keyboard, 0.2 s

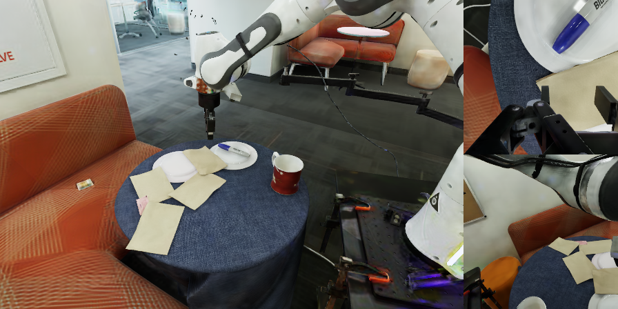R -74 495 874, -2 100 0, 17 0 -99, 52. Camera 579, 1 56 83, 100 -2 0

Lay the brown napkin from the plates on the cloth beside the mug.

> a14 f3 w4 q6 x1
